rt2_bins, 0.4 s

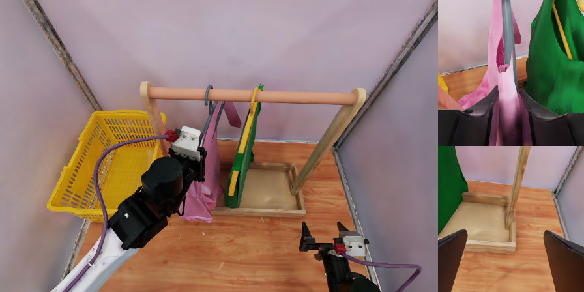R 243 -283 304, 100 0 -2, 0 -99 13, 89. L 386 63 446, 95 -29 -15, -29 -96 0, 22. Camera 50 -1 949, 58 2 -82, 4 -100 0

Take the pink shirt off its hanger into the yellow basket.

0 128 128 128 128 128 128 0 128 128 127 128 128 128 255
